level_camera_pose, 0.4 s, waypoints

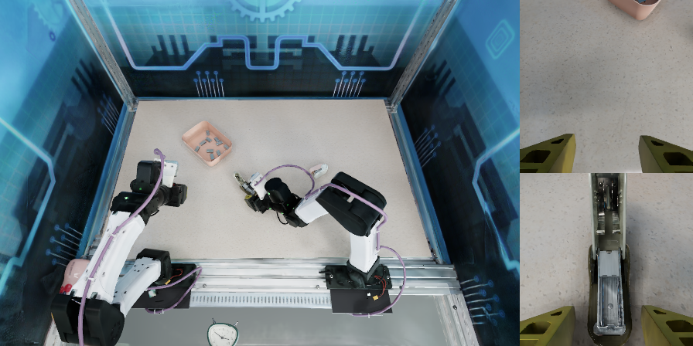R -27 932 456, -63 56 54, 65 0 76, 42. L -272 808 406, 8 82 57, 99 -1 -13, 42. Camera 944, 0 86 50, 100 0 0
R493733364437556554565500576042 L432702352508582557599499487042

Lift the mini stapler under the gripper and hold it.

R501721358438557554565500576043 L432702351508582557599499487042
